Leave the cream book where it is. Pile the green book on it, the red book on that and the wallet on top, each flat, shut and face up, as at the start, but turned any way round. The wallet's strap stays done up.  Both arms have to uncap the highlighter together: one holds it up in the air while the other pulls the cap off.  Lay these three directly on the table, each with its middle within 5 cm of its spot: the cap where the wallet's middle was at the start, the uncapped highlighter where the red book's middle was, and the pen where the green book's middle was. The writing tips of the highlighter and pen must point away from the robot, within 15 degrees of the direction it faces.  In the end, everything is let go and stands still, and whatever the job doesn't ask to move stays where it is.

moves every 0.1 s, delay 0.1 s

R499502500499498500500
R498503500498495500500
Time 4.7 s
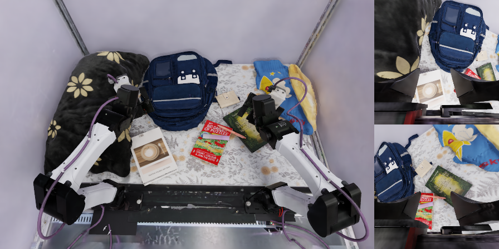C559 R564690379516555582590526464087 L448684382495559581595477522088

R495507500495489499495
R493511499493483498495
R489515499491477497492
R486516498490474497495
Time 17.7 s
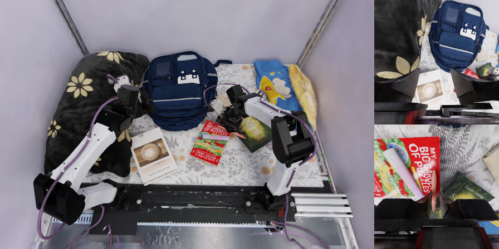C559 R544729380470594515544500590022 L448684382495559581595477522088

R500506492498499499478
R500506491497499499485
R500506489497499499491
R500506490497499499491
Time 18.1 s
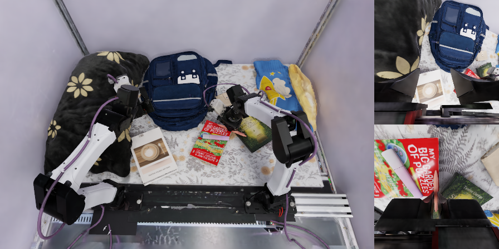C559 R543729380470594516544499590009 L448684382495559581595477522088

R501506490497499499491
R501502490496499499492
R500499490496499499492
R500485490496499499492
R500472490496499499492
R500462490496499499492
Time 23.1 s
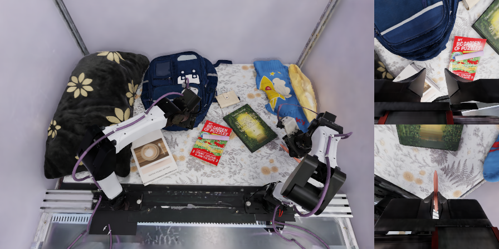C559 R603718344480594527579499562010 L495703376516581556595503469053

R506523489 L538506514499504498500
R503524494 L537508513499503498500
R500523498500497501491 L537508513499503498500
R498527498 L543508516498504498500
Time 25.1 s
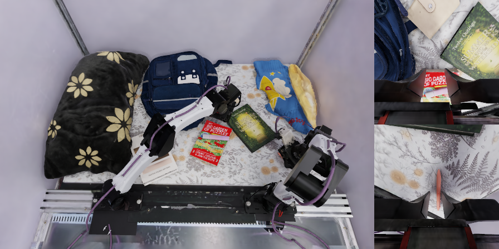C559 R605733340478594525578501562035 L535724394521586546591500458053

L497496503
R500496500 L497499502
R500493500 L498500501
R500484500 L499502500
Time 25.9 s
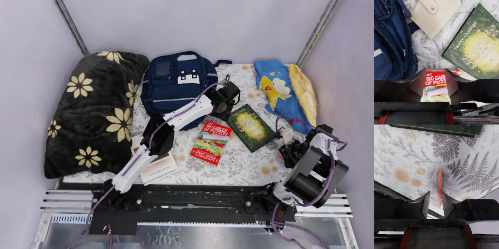C559 R604730340477594524578503563035 L534723395521586546591501458053

R501479501
R501481501
R502480502
R503479503
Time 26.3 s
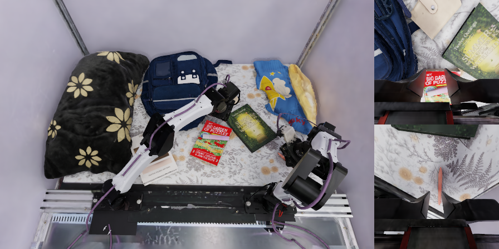C559 R604727339477594523578504563035 L534723395521586546591501458053

R503478503
R502480503
R502483503
R502486503
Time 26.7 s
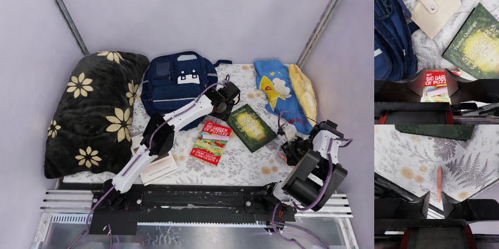C559 R604724339477594523578503563035 L534723395521586546591501458053

R502488502
R503488503
R503489504502500498500
R502493502
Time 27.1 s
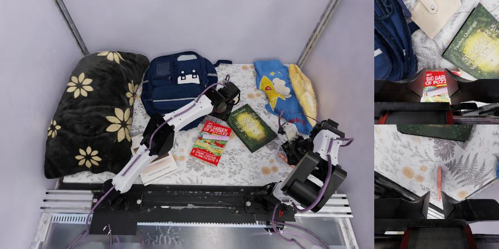C559 R604722340478594524578502563035 L534723395521586546591501458053

R501498500
hold
hold
hold
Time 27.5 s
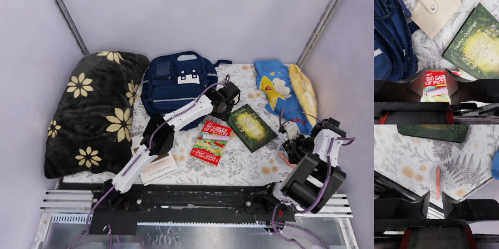C559 R605720340478594525578501563035 L534723395521586546591501458053

hold
L502505500
L503511500
L503518500
L501525500
L499528499
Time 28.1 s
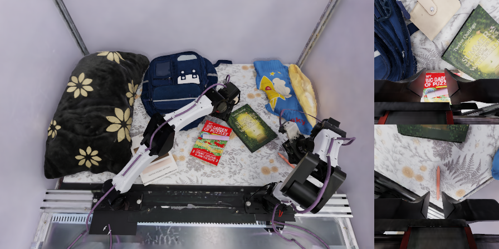C559 R605720340478594525578501563035 L535725396521586546591501458053

L500524499
L501513499
L501508498
L498505492
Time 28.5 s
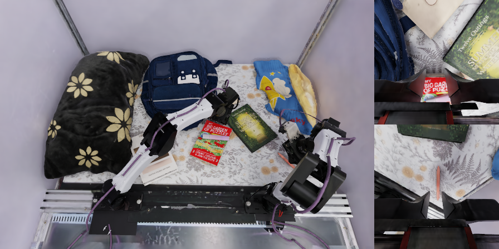C559 R605720340478594525578501563035 L534731395520587546591501458053

L495500488
L492497481
L488498473
L485498466
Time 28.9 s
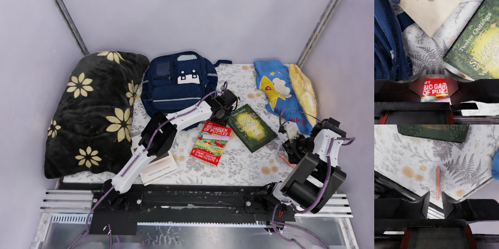C559 R605720340478594525578501563035 L534733394522585548591500458053

L482498461498501502500
L484497465498501502500
L485497471498501503500
R497501507499501501500 L491487486498500503500
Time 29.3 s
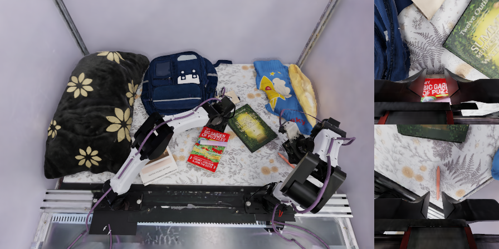C559 R605720340478594525578501563035 L531733386523585548591500458053

R493500513498501502500 L495476498498500502500
R488499526495502503510 L496469501498500502500
R484495538494503503510 L498463503
R486492543495505502507 L498469501
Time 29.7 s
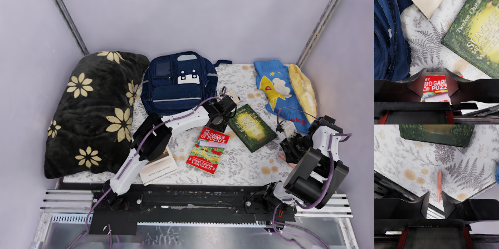C559 R601722345474595519576508565044 L532726386523584548590499457053

R486492544494507502508 L496483497498502503500
R485492542493508503508 L496493495498503503500
R483492544493508503506 L497499494499505503500
R487493531494507503500 L498500495499504502500
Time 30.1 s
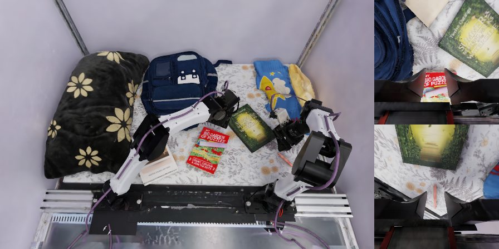C559 R598721357472595515577513563051 L533721386524584548590499457053

R485493528493507503508 L504499493501508501508
R483492529492506504508 L510498492503511500508
R479491537491505505506 L515497490505514499506
R482493528493504504500 L513497491505512498500
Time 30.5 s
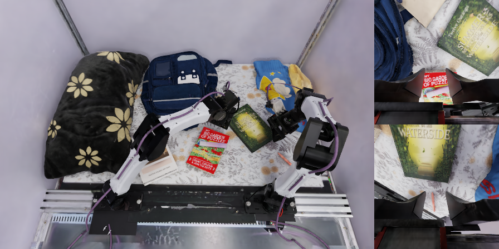C559 R594721368470595511579518559059 L534722385526584548588500452060

R480493525492505505508 L516495490505514497509
R478491526492505506508 L518490492507515495509
R475489537491505507506 L523486492508517493507
R477492528493504506500 L518484495507513494500
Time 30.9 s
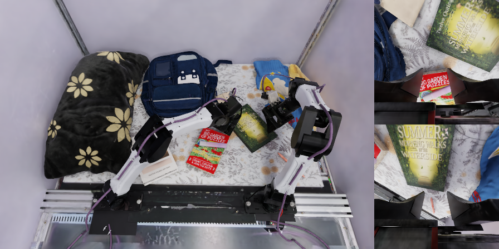C559 R591721379468594506579524556066 L538725382532583546581501442068

R477496522492504507507 L520481494508514492509
R478496516491504507507 L523480494508515491509
R479495522492504507505 L522482492508516491506
R479497520493503506500 L520480493507514491500
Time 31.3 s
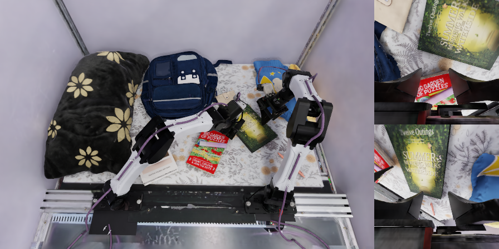C559 R587721389464593502579530553072 L543728380539580545574502433077

R481497510494502505500 L520479494508514491507
R484496503494502505500 L520478495507513490508
R487495502496502504500 L519478495507513491506
R488495503497502504500 L518477495507512491500
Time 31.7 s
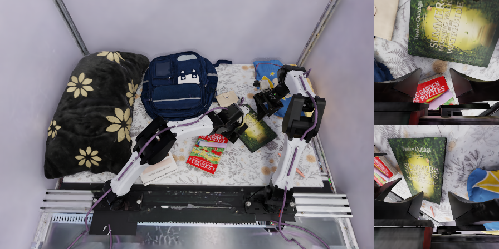C559 R584723394461592499579534551073 L547730378547577543566501425084

R488496503497502503500 L516478495506510492500
R488496502497501503500 L513479495505509493500
R489495502498501503500 L512479495505508493500
R490494500498501503500 L511481495505508493500
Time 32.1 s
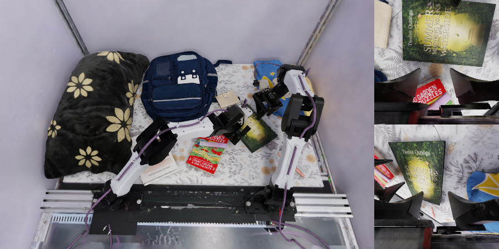C559 R584724395461592498579535550073 L551729377553574541561501420084

R491493499499501503500 L510483495504508493500
R491493499499501502500 L509482495504507494500
R491493500 L507480497503505494500
R492494500 L506480498503504495500
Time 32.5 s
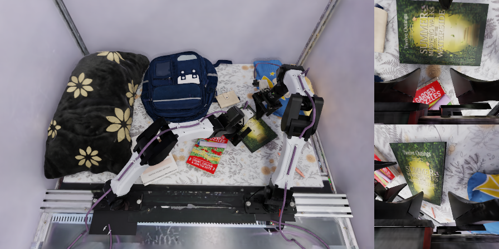C559 R583724395460592497579536550073 L552730376557572540557500418084

R494494500 L504481498503503496500
R497497499 L503481498503503496500
L503481498502503496500
L503482498502502496500
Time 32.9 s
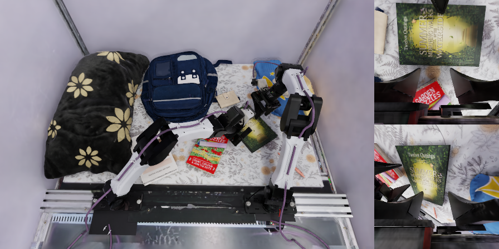C559 R581723395459591497579538549073 L553730376558572539556500417084

L503481499502502496500
L503484500502501497500
L502492500
hold
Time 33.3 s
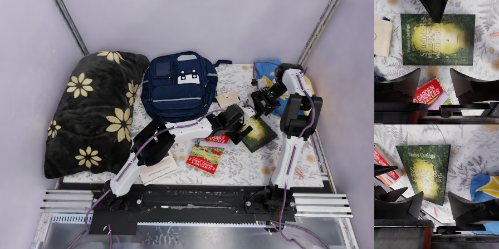C559 R581723395458591497579538549073 L554724376561568540554500416084

L499507499
L498508500
L498508500
L498508500
L498507500
L498507500
L498507500
L498507500
L498507500
R501502499 L499509499
R501505498 L500511498
R501510497 L500516497
R501515494 L501520497
R501517495 L502523496
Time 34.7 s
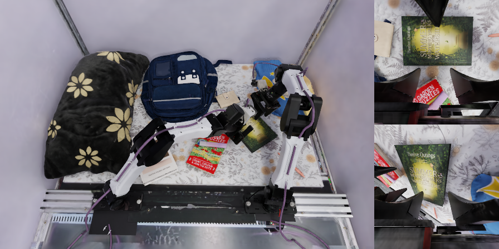C559 R581724394458591496579538549073 L554724375561568539554500416084

R502516496 L504523497
R502510499 L504517498
R503506501 L504511500
R498500498501500501500 L504506502
